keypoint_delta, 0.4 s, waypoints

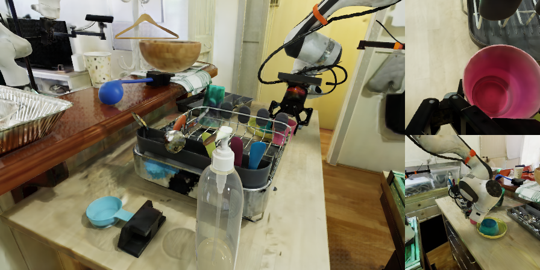R 288 337 728, -35 75 -56, -84 0 53, 71. Camera 390, 2 44 90, 100 -3 0

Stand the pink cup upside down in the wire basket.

R501490500467500521534500478
